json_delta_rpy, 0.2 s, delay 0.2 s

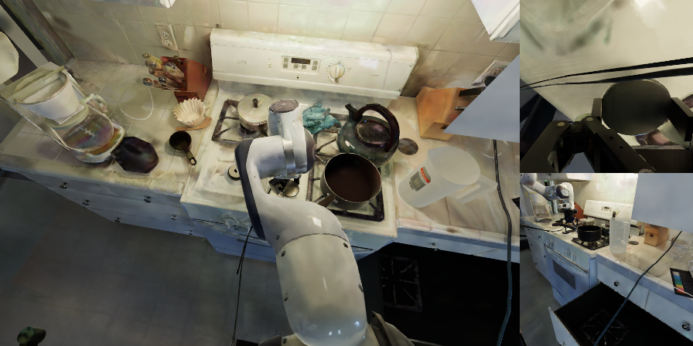R 681 166 55, -14 -16 -98, 77 -64 0, 66. Camera 331 209 804, 46 8 -89, 17 -99 0

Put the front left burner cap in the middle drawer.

{"arm": {"position": {"x": -9.7, "y": -11.5, "z": 47.5}, "rotation": {"roll": -0.1, "pitch": 0.0, "yaw": -1.9}, "grip": 0.30}}
